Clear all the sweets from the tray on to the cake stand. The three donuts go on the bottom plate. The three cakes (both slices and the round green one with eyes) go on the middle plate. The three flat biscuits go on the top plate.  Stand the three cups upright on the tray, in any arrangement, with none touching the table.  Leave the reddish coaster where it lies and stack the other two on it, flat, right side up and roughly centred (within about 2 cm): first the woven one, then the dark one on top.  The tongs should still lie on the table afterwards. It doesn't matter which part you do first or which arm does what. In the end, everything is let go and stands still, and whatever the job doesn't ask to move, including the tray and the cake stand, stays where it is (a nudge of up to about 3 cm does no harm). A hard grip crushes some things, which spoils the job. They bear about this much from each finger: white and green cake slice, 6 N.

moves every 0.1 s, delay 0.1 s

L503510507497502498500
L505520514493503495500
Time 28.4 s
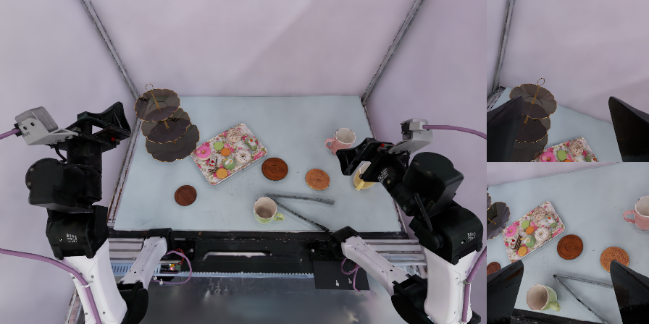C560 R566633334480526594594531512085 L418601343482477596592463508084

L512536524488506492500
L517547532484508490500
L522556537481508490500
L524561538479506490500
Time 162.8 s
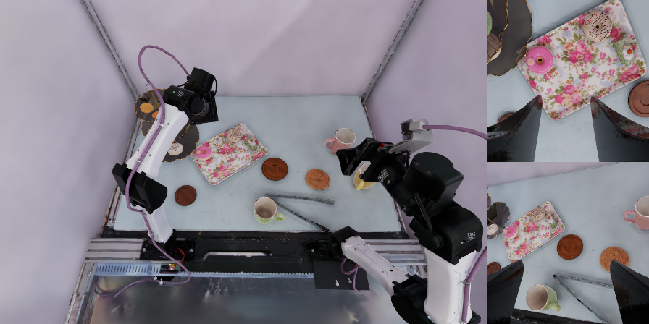C560 R566633334480526594595531512085 L463676396494579561599496514046

L540545515512476512500
L540542516516479511500
L541542516518481511500
L541541515521483510500
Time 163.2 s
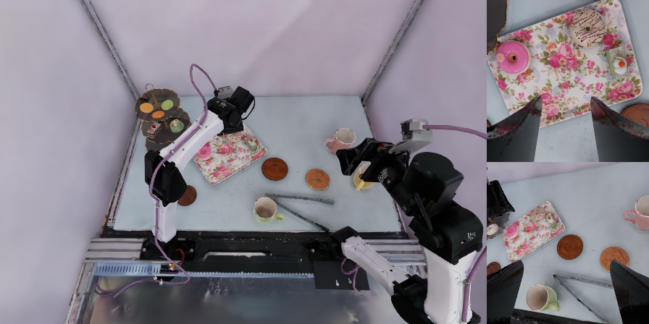C560 R566633334480526594595531512085 L481692398478575563596504528046

L542541514522485509500
L540540513524487507500
L538538513524488506500
L528534513523489505500
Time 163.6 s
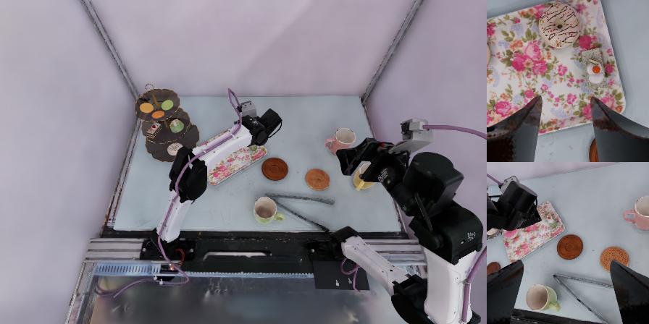C560 R566633334480526594595531512085 L497709400469564570593506536046

L519531513521491505500
L507520514518492504500
L498512514515493503500
L492505509511494504500
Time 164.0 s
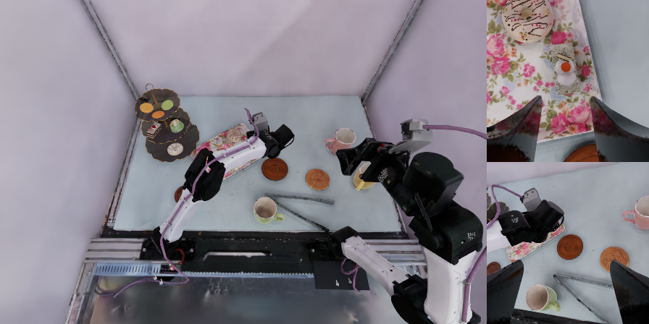C560 R566633334480526594595531512085 L506721403466555577592501540046

L489503505508495505500
L489503501505495507500
L488504499504496508500
L488503498503496508500
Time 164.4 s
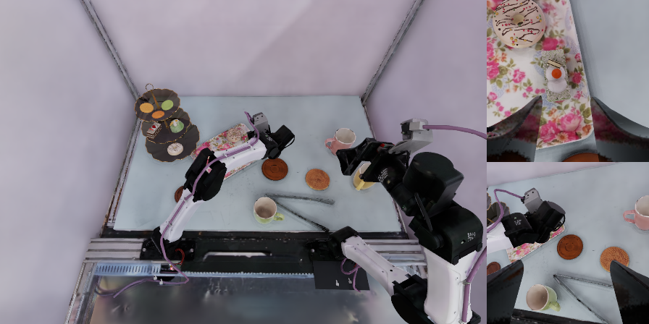C560 R566633334480526594595531512085 L507722405467552579591497541046

L488502498503496508500
L487502498503496508500
L488502498503496508500
L488501498503496508500
L488501497503496508500
L488501498503496508500
L488501498503496508500
L488501498503496508500
L488501498503496508500
L488501498503496508500
L488501498503496507500
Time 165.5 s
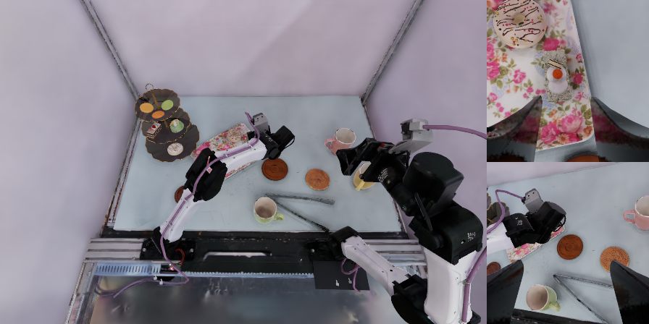C560 R566633334480526594595531512085 L506722405465551579591498541046

L489499498503497506500
L492498498502498504500
L493499498501498503500
L495499498
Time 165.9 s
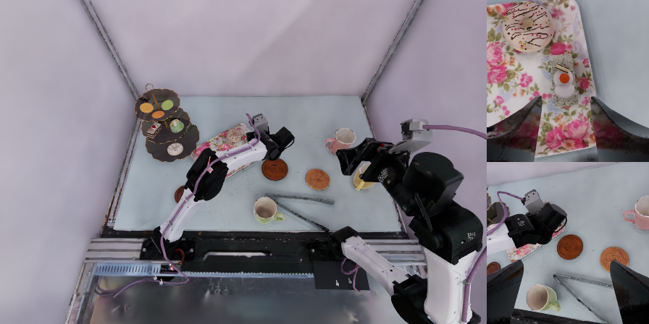C560 R566633334480526594595531512085 L505722406462548579590500543046

L495499498
L495499498
L496499499
L496499499
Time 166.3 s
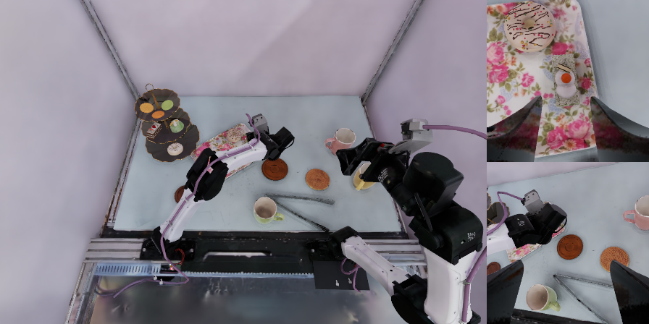C560 R566633334480526594595531512085 L504723405462548579590501544046

L496499499
L496507502
L495515506501497502500
L496515506501497502500
L496517508501498502500
L497510510502498500500
L497504513504498498500
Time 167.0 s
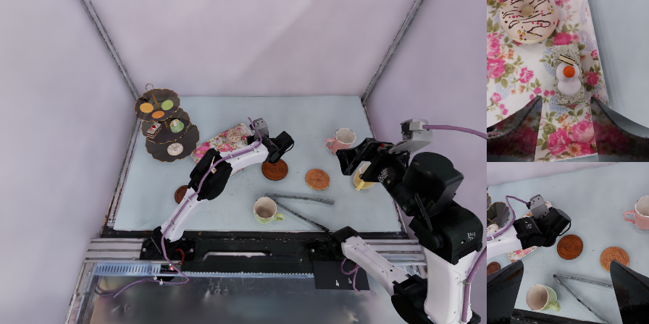C560 R566633334480526594595531512085 L504730405459549577590505544046

L496502513504498499500
L496504511503499499500
L495506509
L495507508
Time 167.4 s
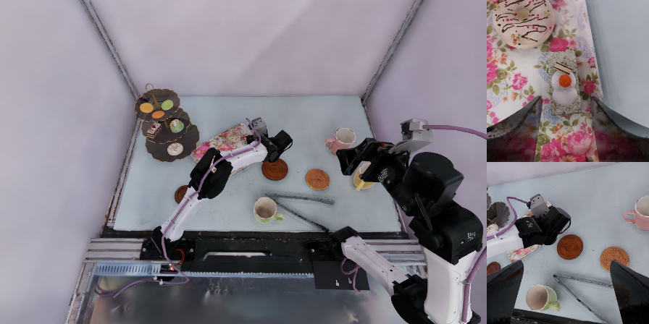C560 R566633334480526594595531512085 L504731408460548578589501546046

L494508507
L494509505
L493509504
L494507502
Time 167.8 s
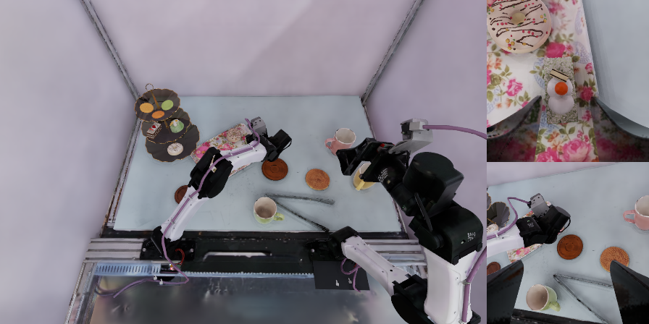C560 R566633334480526594595531512085 L503732410460547579589499546046

L494506501
L495505501
L495505501
L495504501
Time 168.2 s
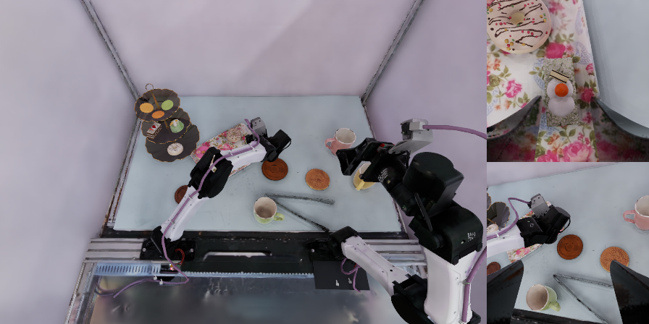C560 R566633334480526594595531512085 L503732410460547579589499546046

L495504500
L495504500
L495504501
L495504501
L495504501
L495504501
L495503501
L495503500
L496503499
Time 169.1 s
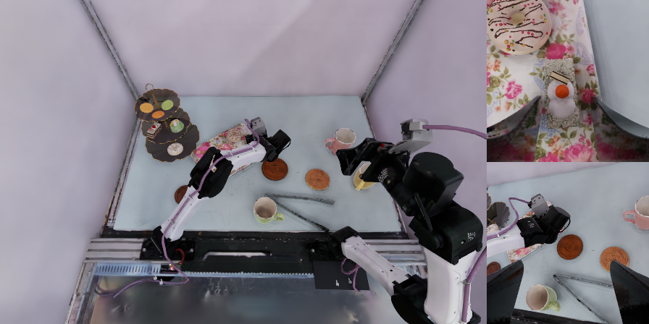C560 R566633334480526594595531512085 L503733411460547579589500546046

L498501499
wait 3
L497500500
L495500501
L496500501
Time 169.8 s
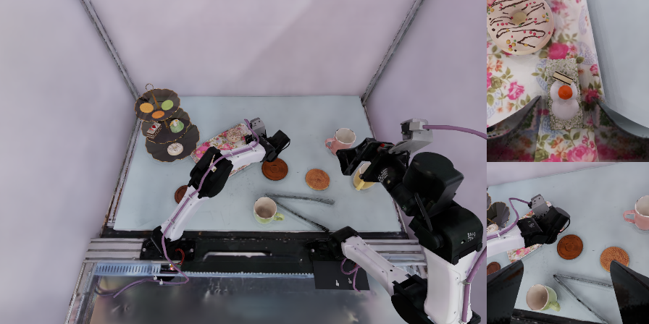C560 R566633334480526594595531512085 L502734411459547578589501545046

L497497502
L499494502501499499495
L500495501501500499495
L500494501501500499495
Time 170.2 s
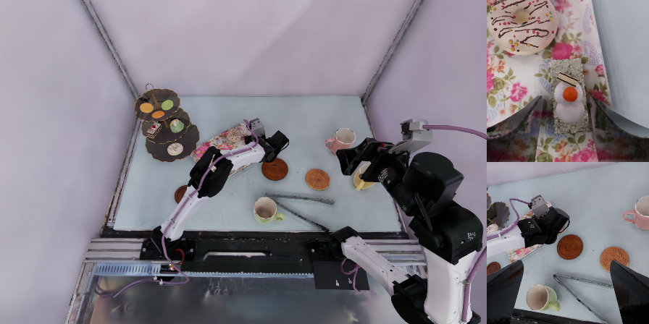C560 R566633334480526594595531512085 L501735411459547578589503545043

L500494501501500499495
L500494501501500500495
L500495501501500500495
L500494501501500499495
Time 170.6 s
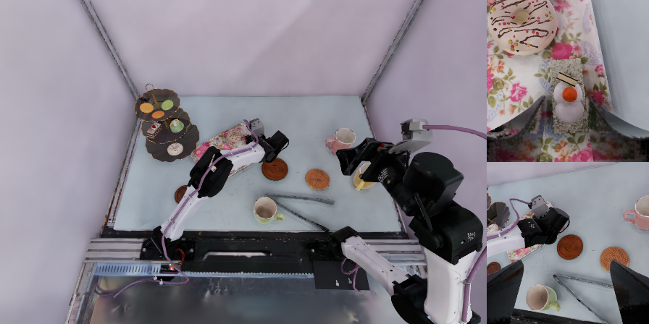C560 R566633334480526594595531512085 L501735411459547578589503545037

L500494501501499499495
L500494501
L500495501
L500494501
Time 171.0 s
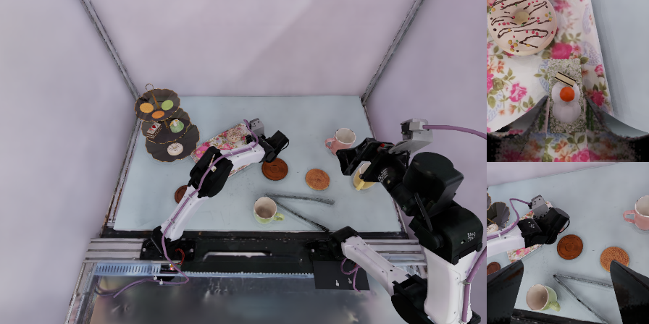C560 R566633334480526594595531512085 L501735411459547578589502545032

L500494501
L500495500501500500495
L500495501501500500495
L500495501
L500495501
L500495500
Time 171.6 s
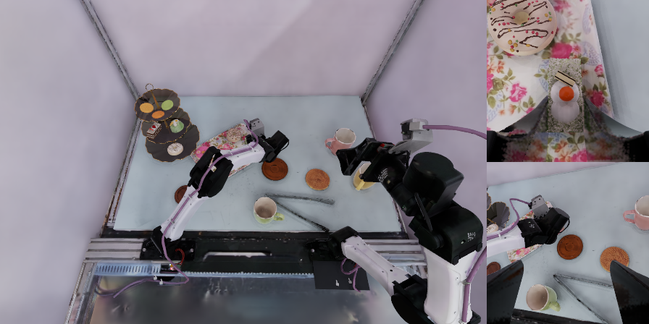C560 R566633334480526594595531512085 L501735411459547578589503545027

L500494501
L503487503502499497500
L506479505504499496500
L509470504505499495500
L512462503506499494500
L511449501505499494500
L508438498505499495500
L492426495503500494500
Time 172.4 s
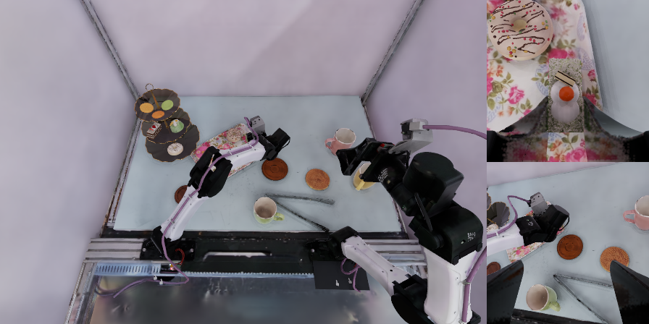C560 R566633334480526594595531512085 L502731412459547578589501546027

L478417490502501494500
L479427491503501493500
L469434488501503493500
L457448487499505494500
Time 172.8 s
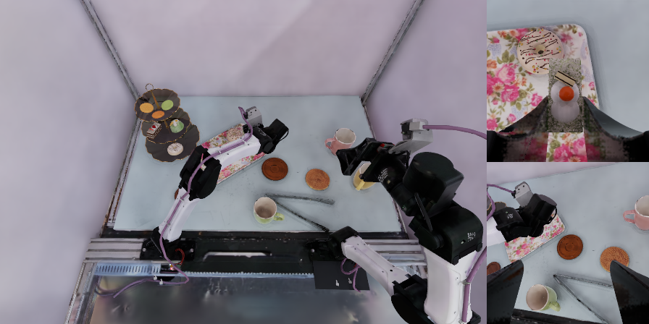C560 R566633334480526594595531512085 L498713410461546580589497546027

L451465483497507496500
L456463486499507493500
L467458490503508491500
L484465494504508491500
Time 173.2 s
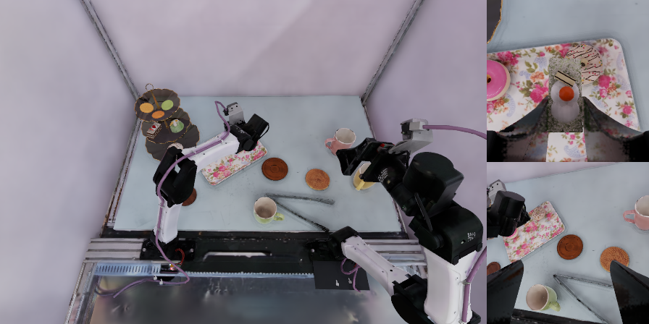C560 R566633334480526594595531512085 L481706405462550578590499544027

L484471493504508492500
L480474492504508493500
L471474488504509493500
L478472492505508493500
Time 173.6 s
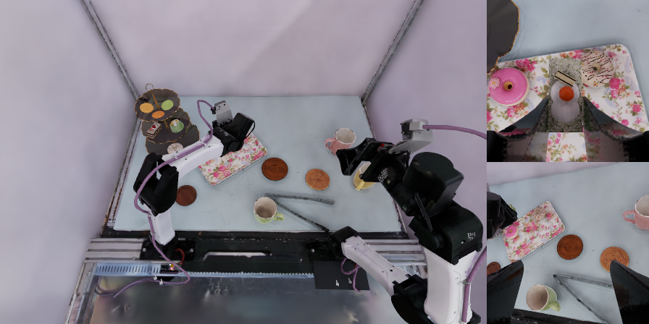C560 R566633334480526594595531512085 L472701401467550580591497540027

L480467493507508492500
L481468494508509493500
L473475489507510494500
L479477492506508495500
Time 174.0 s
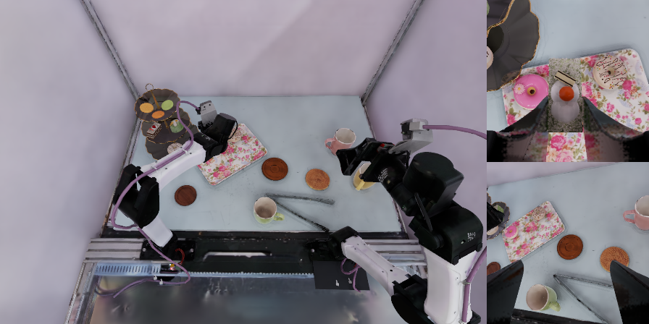C560 R566633334480526594595531512085 L461696398471549582593494537027

L480473493508509495500
L481474492508510495500
L473480487507511497500
L479479491507509496500
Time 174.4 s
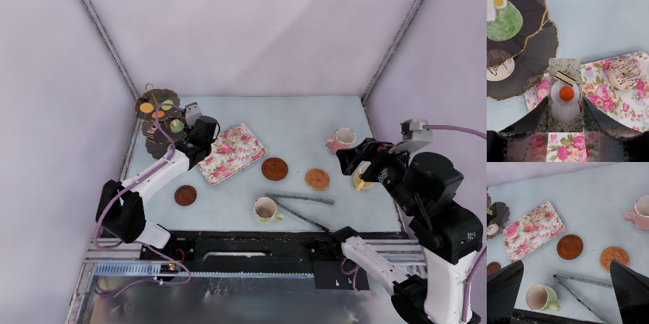C560 R566633334480526594595531512085 L451693394475547584594492533027

L481477491508510497500
L482479490508512498500
L475485484508512500500
L481483488508510499500
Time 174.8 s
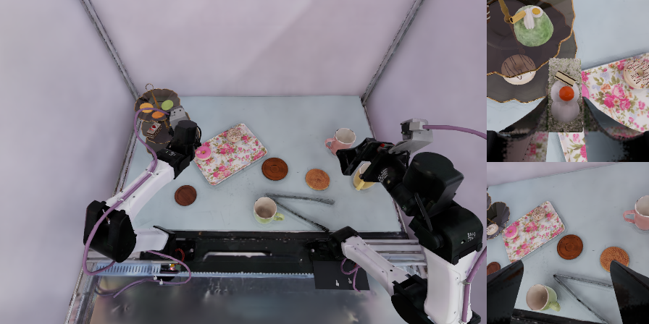C560 R566633334480526594595531512085 L440691389478545586595491529027

L484482488509511500500
L485483488510513501500
L478489484509513503500
L483487487509511502500
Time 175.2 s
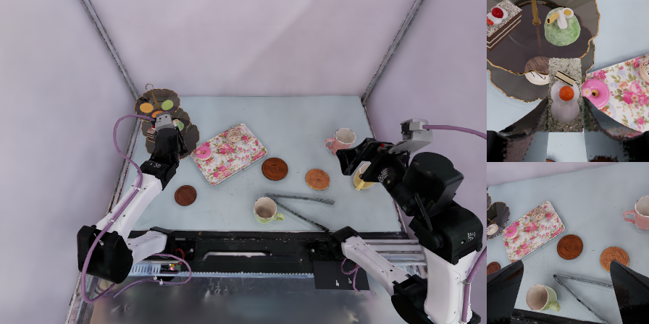C560 R566633334480526594595531512085 L429690383480542589596493525027

L489485493510513503500
L494488498510513504500
L492493498509513505500
L493490499509512505500
